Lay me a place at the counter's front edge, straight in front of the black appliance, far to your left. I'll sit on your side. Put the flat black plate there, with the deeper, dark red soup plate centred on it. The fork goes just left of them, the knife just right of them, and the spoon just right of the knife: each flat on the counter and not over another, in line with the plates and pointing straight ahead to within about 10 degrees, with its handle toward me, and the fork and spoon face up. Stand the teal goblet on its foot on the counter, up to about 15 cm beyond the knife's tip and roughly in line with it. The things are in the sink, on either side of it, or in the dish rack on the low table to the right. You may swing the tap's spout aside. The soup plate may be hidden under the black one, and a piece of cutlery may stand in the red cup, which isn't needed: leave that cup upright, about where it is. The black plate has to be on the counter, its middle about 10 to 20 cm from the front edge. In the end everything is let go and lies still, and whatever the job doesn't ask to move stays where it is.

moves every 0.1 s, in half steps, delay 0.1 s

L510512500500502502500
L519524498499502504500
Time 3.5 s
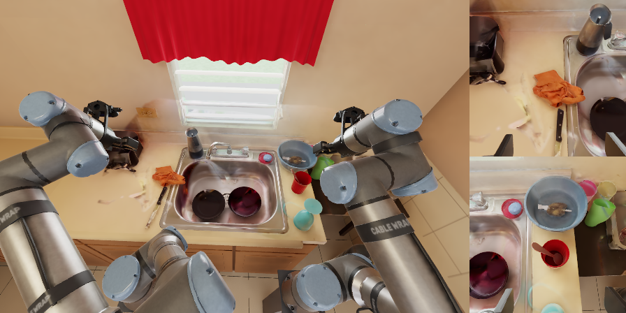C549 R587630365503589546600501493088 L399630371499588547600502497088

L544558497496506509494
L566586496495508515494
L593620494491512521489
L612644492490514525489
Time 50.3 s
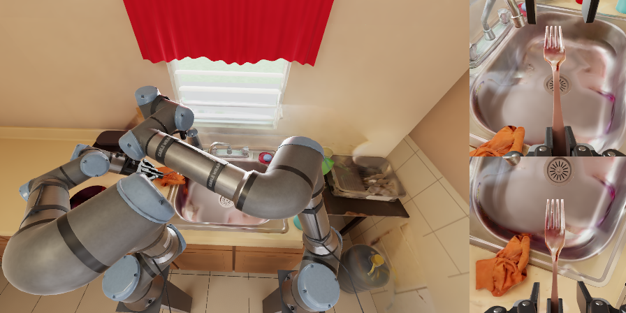C549 R432660384500600500530500405040 L417683380568570521529500404015

hold
hold
hold
hold
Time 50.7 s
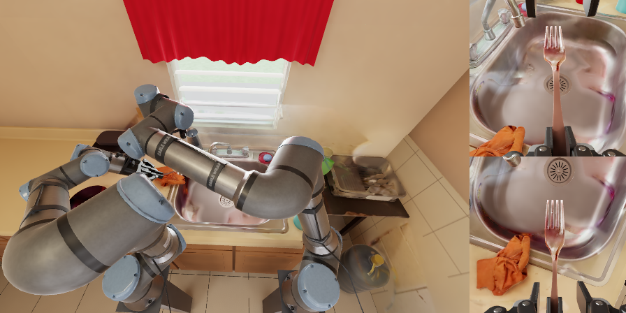C549 R432659384500600501530500405040 L417683380568570521529500404015

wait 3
R505518507 L484502497500496500490
R512532513 L469506493500492500490
R538564523500504502500 L430514484500482502490
R564592533499506504500 L393520474498472502490
R611598525498514508500 L352528465498462502490
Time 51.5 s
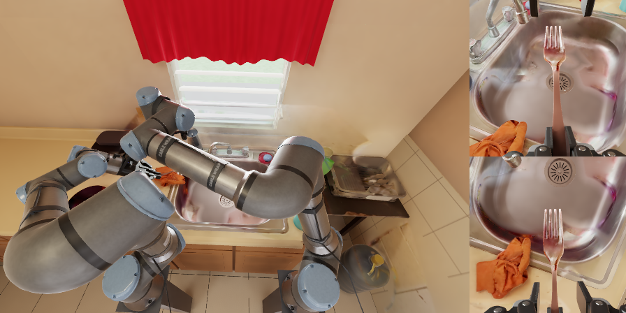C549 R433663386500600501530501405040 L413683379567570524533500406015

R650596515497520512500 L321532458497454503490
R686576494499524514500 L299536454495448503490
R706556476498528516500 L288540449495444503490
R718532458498530516500 L282542448495442503490
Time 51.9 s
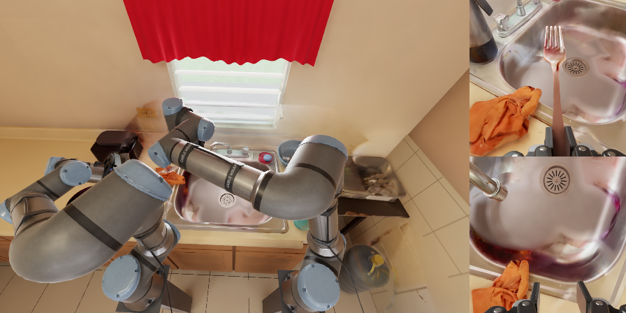C549 R452675388496600500522501402040 L389687374560571536552500414015

R723512445498532516500 L278542447495442503490
R725498437498532516500 L279542445495442503490
R724490431498534516500 L277542445495442503490
R725486429498534518500 L274540446497442503490
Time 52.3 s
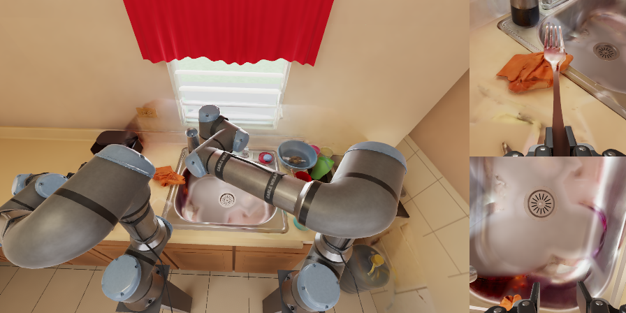C549 R476676382490600500510501401040 L366692369551573547569499427015

R723484426498534518500 L274540446497442503490
R724484431498532518500 L274540446497442503490
R725486437498532516500 L274540446497442503490
R728488452498530516500 L274540446495442503490
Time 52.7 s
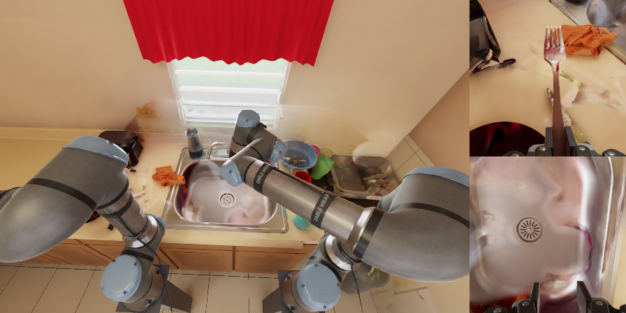C549 R503674374483599501496501400040 L339697363537574556584499446015

R731492467499528514500 L274540446495442503490
R731496492499526514500 L274542446495442503490
R731500512499524512500 L274542446497442503490
R725504539500520510500 L288554449498444502490
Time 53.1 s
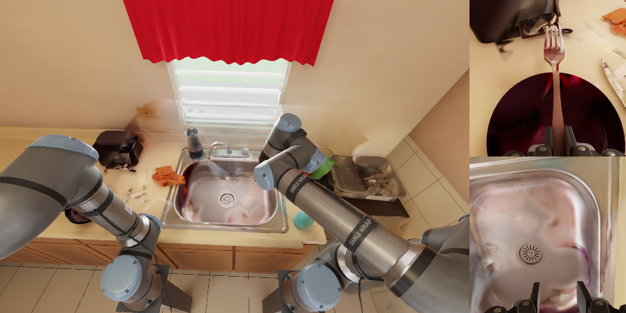C549 R530673371477597503484500401040 L312701356522576562595500468015

R720508561500518508500 L302566452498448502490
R709512585501512506500 L342592463498458502490
R698514603501510506500 L379612471498468502490
R673516606501506504500 L422616481500480502490
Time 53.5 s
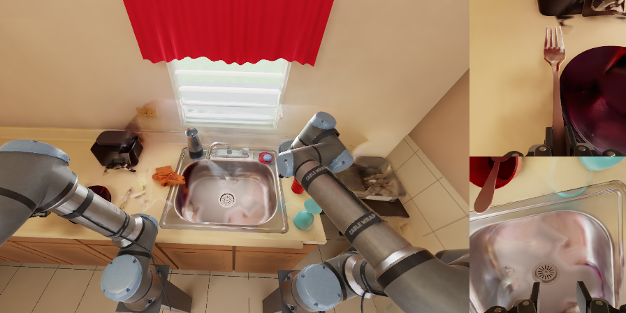C549 R556674378474597505477499403040 L288709351507577564599500488015

R653516604 L456612488500488500490
R619514584 L477592493500494500490
R590512567 L491574496
R558508544 L496550499
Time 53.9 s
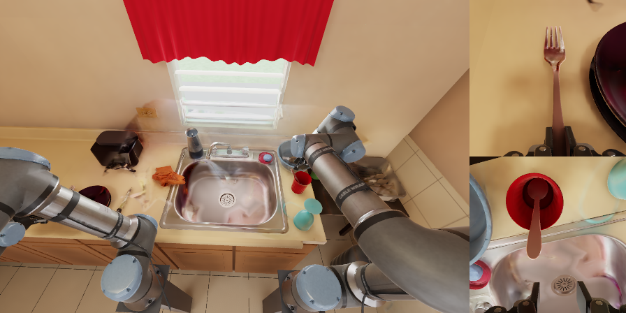C549 R576676391473596506475499403040 L281723349503577564600501495015

R535504526 L500530500
R520502513 L500518500500500500514
R509500506 L502510500500500500511
R503500503 L502508500500500500511
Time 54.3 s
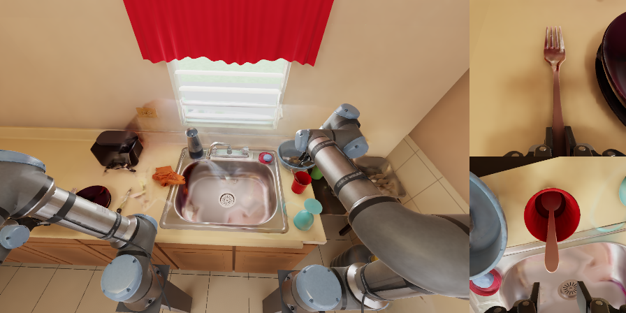C549 R580676394473596506474499403040 L281726349502577564600501495015

L502506500500500500511
L502504500500500500510
hold
hold
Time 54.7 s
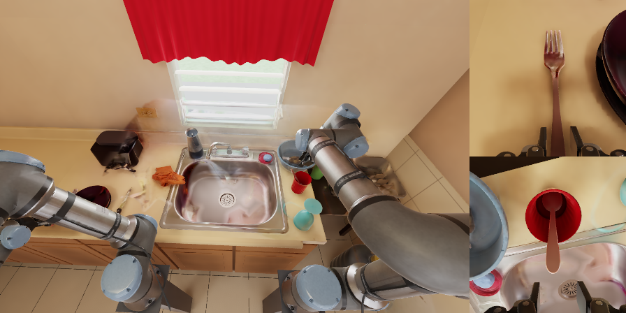C549 R581676394473596506474499403040 L281727349502577564600501495026

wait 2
R498514500
R498528502500502500500
R493566505500504498500
R487600505
R484620507
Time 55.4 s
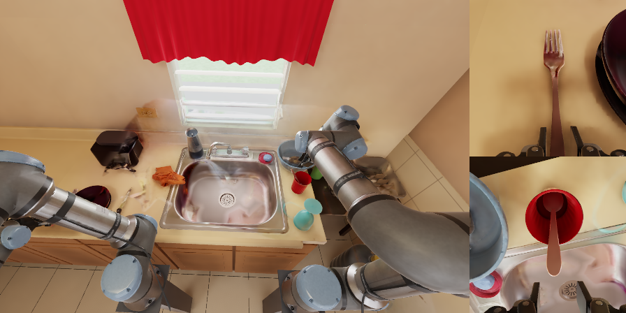C549 R580679394473596506474499403040 L281727349502577564600501495026

R482628506498504498500
R485610503
R487590501
R492562500500502498460
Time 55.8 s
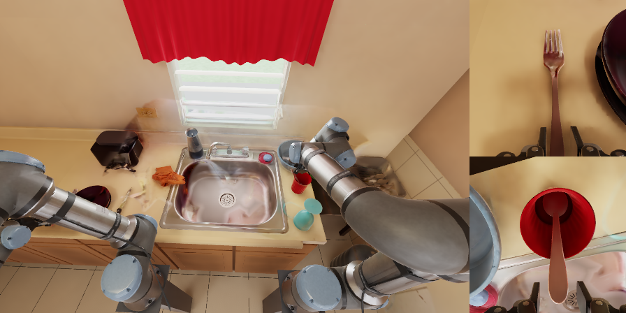C549 R578693395474596507472499404040 L281727349502577564600501495026

R496540499500500498460
R498522500500500498460
R498512498
R498506498500500500470
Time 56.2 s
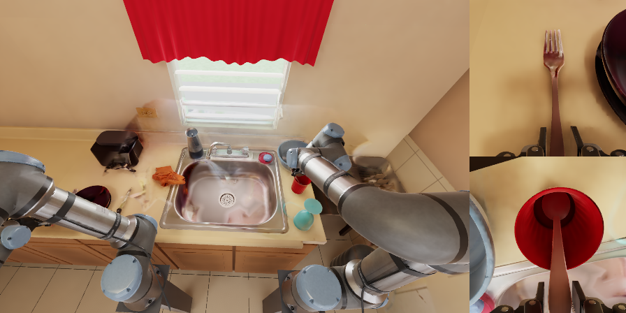C549 R578699396474596507472500404026 L281727349502577564600501495026

R498506498498500500478
R498490500498500500478
R496476499498500500478
R489440502
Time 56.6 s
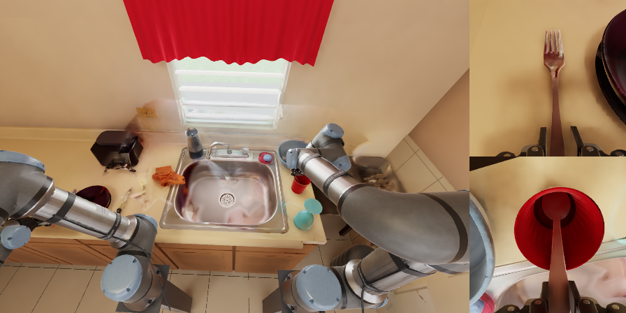C549 R578699396474596507472500404022 L281727349502577564600501495026

R485406505
R480376508
R476356507
R476356507
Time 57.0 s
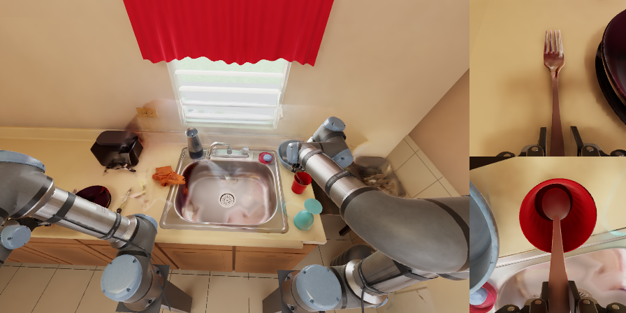C549 R576690396475596506472499404022 L281727349502577564600501495026

R476358505
R481384504
R485406503
R489436502
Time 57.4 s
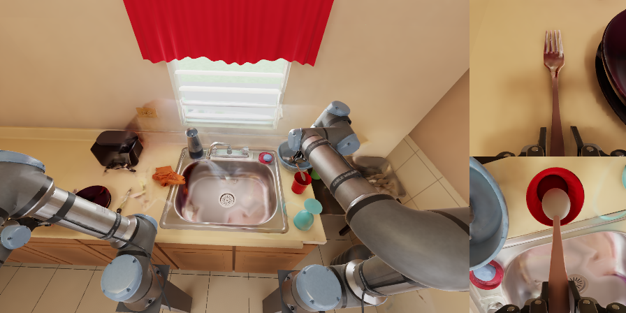C549 R573674397475596506472499404022 L281727349502577564600501495026

R494460501
R496476501
R498488500
R500492500
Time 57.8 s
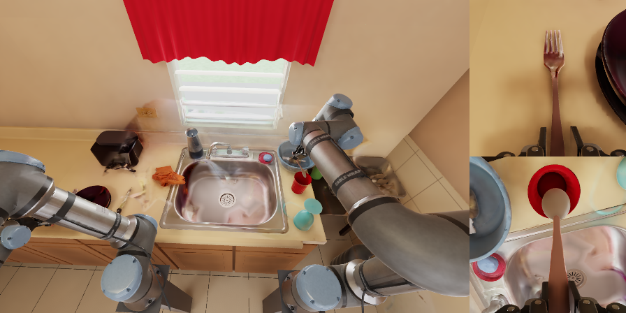C549 R572668397475596506472499404022 L281727349502577564600501495026

hold
hold
hold
R500504500
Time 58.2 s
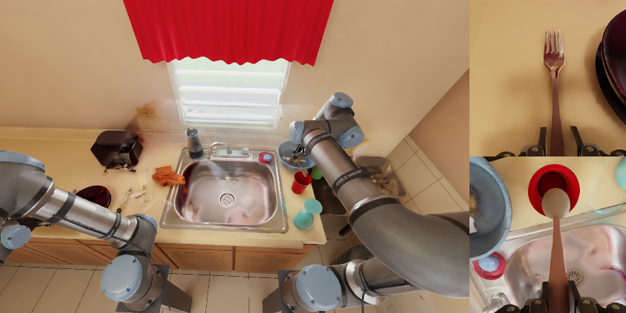C549 R572667397475596507472499404022 L281727349502577564600501495026

R500504500
R500504500
R500504500
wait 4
L500484500
L500468500
L503428503
L505394503500504500500
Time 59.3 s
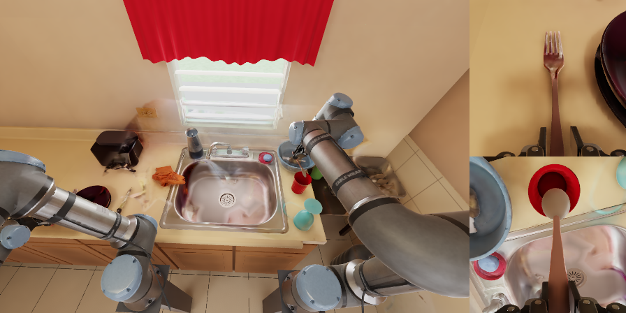C549 R572668397475596506472499404022 L281726349502577564600501495026

R482498496502500502490 L535382518500516498500
R467498491503500507490 L563382532501528496500
R420496480507502516490 L609398555503548495500
R381492472509504523490 L646412573504564493500
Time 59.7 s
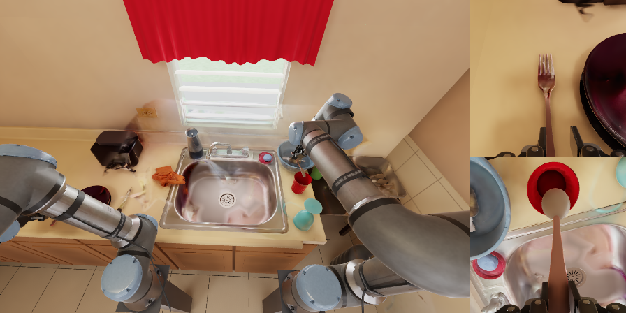C549 R571668397474596507472499404022 L284713351507577564599500490026

R336490466513506532490 L675424588504578493500
R303486463516506538490 L692432596504586491500
R281486464519508543490 L701434600504590491506
R268484467520508547490 L705436601504592491506
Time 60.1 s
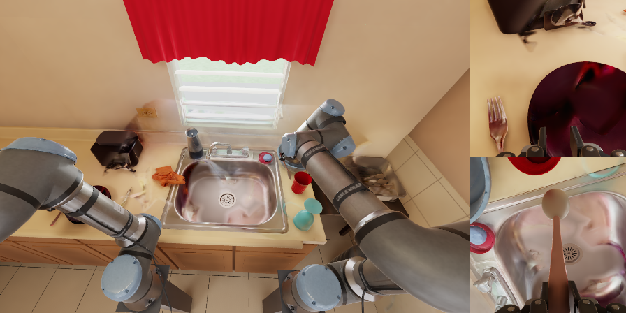C549 R553667394463592512470501405022 L303704361528575560592497461026

R260484472522508550490 L707436601504592491507
R258484475521508552490 L707436599504592491507
R257484479521508554490 L706438599504592491505
R256482483523508554490 L706438599504592491500
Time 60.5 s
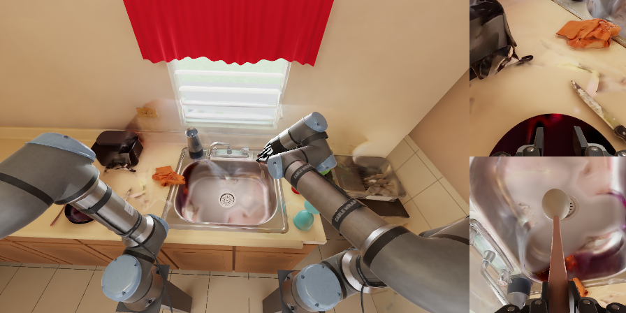C549 R525666391446582522466503406022 L328696373551573546571495429032

R255484489522508556490 L706438599504592491500
R256486493522508556490 L706440599505594489500
R256490499524508559490 L706440599505594489500
R257496504523508560490 L704440596505594489500
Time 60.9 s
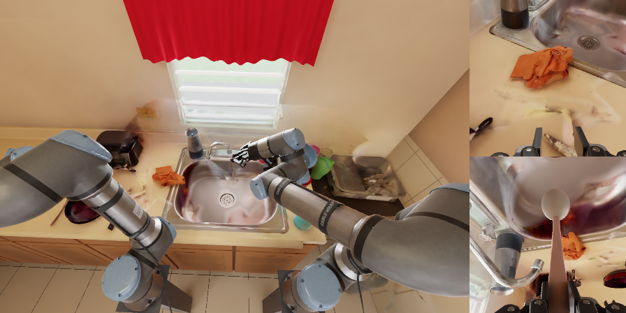C549 R495664390431565531462504408022 L352689386567570524538494408035

R259502514525508563490 L704440596505592489505
R260508521527508565490 L704440596504592491505
R266516532526510567490 L700442595504592491506
R272520540528510568490 L696442595504590491506
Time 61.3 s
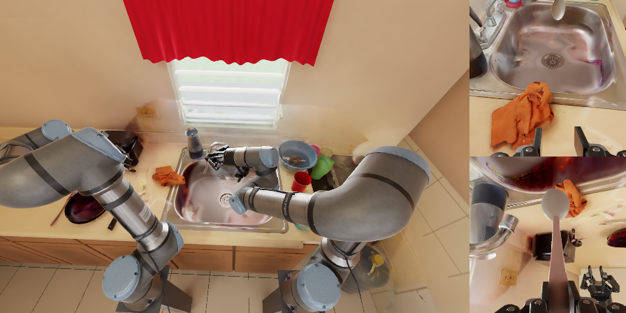C549 R466664393419542540458504409022 L377681398575567497500496400036

R296524543525510563490 L678448586502582490505
R321528542522508558490 L659454576502572492500
R361526535518506547490 L624466560501558494500
R395522528515504536490 L596474546501544494500
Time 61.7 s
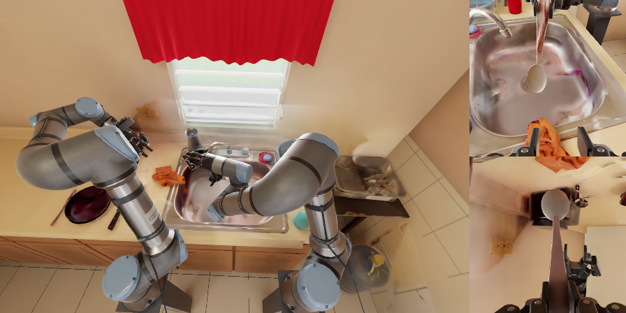C549 R440666398413515547453502412022 L398675409572564473466498406041

R435516518509504525490 L561484528501528496500
R461510512505502515490 L537490516500516498500
R480504506502502509490 L519496508500508498500
R489500504 L509498504
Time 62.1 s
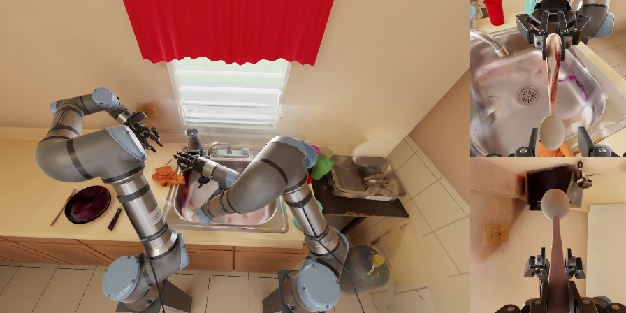C549 R431669401412503548452500412022 L407672413568563463453499412042

R496500501 L503500503
hold
hold
hold
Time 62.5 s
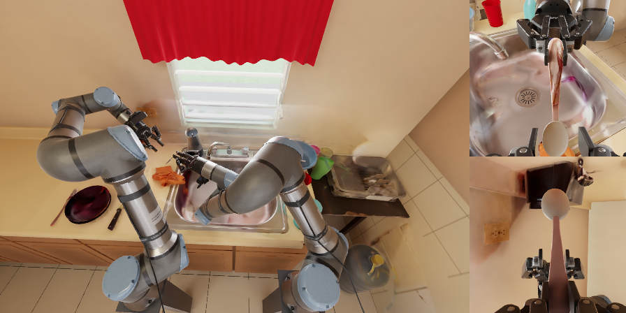C549 R430669401413501549451500413022 L408672413568563462452499412042

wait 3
L510508494
L519516488
L540536476500502500500
L559550466
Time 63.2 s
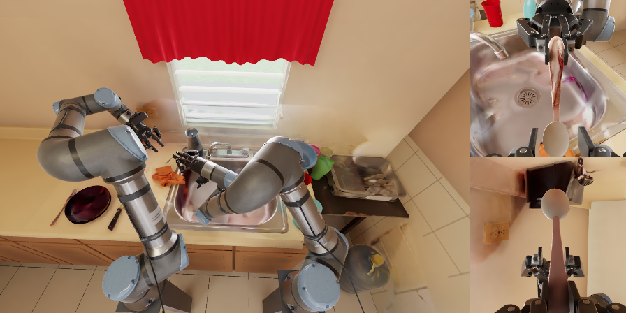C549 R430669401413501549451500413022 L409674413568563462452499412042

L566558461
L570560460
L559552464
L550542470
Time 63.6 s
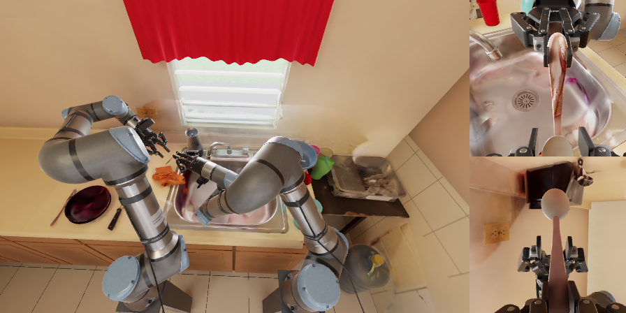C549 R430669401413501549451500413022 L417681408568563461451499413042

L533528479502500500460
L521516486502500500460
L512508492502500500460
L507504495
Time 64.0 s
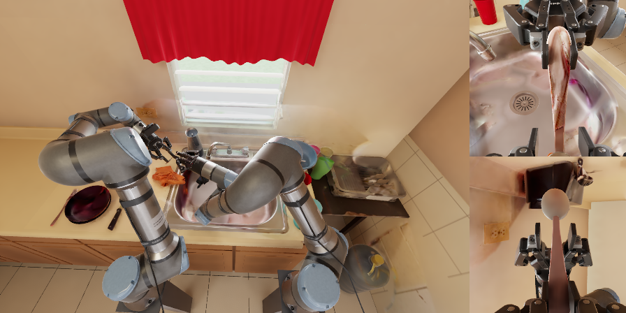C549 R430669401413501549451500413022 L421684406568563462451499413037

L504500499500500502468
L502500498500500502484
L502498500500500500489
L500498500500500500489
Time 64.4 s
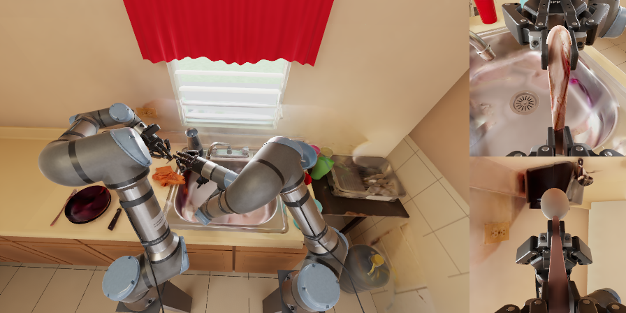C549 R430669401413501549451500413022 L421684406568563462451499413012

L500498500500500500489
hold
R498500500500500500520
R500500500500500500520
R500500500500500500520
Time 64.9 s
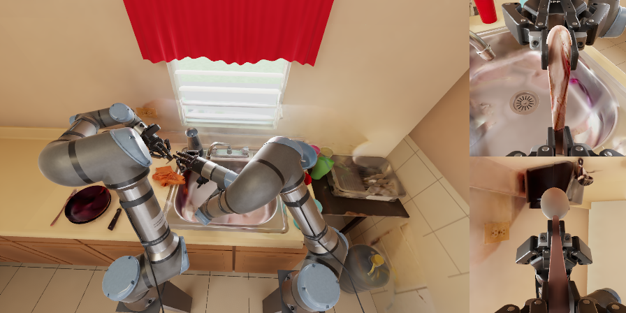C549 R430669401413501549451500413022 L422684406567563462451499413011

R500500500500500500520
R512500492500500500518
R523500487
R552498470
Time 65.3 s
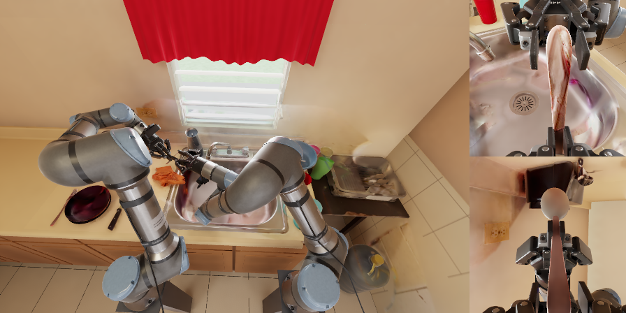C549 R430669401413501549451500413042 L422684406568563462451499413011

R577498456
R593498449
R600498444
R588498452
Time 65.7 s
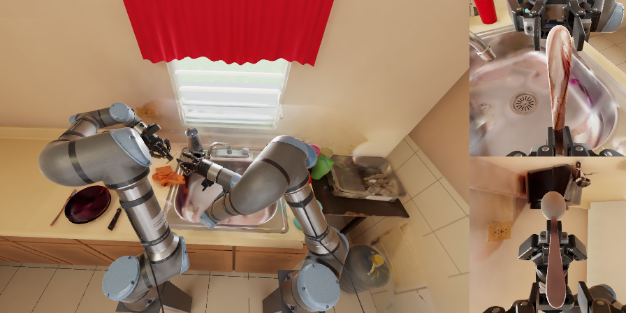C549 R439669396413501549451500413042 L422684406567563462451499413011

R572498461
R549500474
R530500484
R516500491
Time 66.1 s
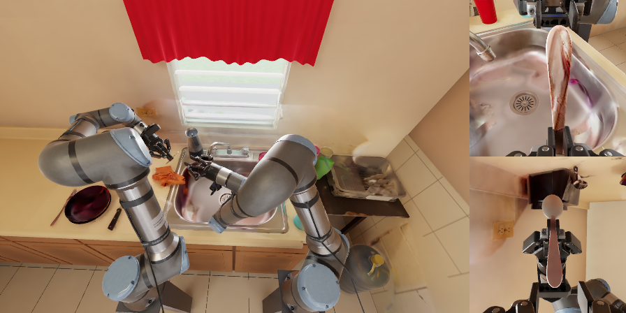C549 R447669392413501549451500413042 L422684406567563462451499413011

R509500496
R504500499
hold
hold
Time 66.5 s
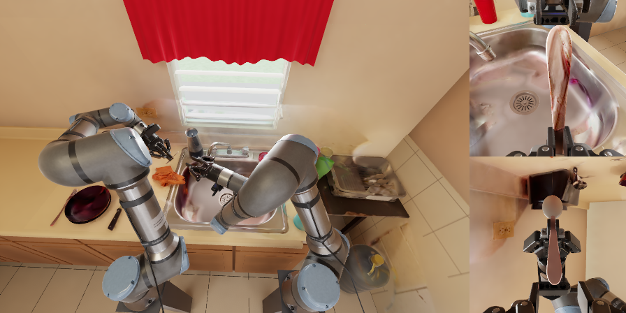C549 R448669391413501549451500413042 L422684406567563462451499413011

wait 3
R515502495498500491500 L490506490503506503490
R533502489493498484500 L479514483509512504490
R577508474482498461506 L449530460522528511490
R617512460474498443506 L423542440533542518490
R660516443464496420511 L393560417547558527490
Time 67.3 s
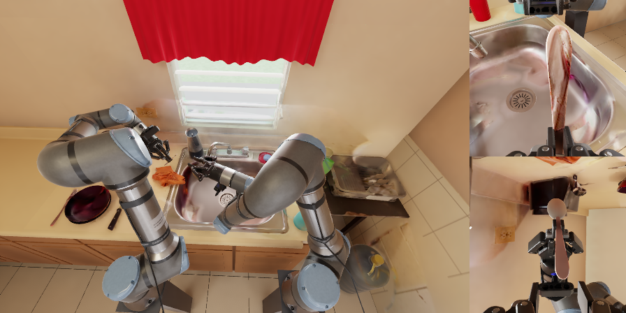C549 R452669390413508548452501412042 L419686404564566461447502415011

R686520435459496409511 L371572400556572533490
R661520439463496424508 L393558419547558527490
R672522436462496420510 L384564413551564530490
R639520445469498436507 L415546438536546520490
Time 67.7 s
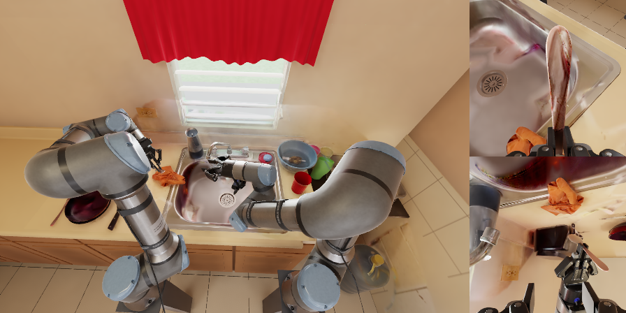C549 R470670384420542544453503412051 L406694393546580462427510433011

R654520442467498429505 L401554427542554524490
R621516453473498445505 L426540445531540519490
R647514446468498431507 L407550430540550523490
R671512440464498420505 L389560416547560527490
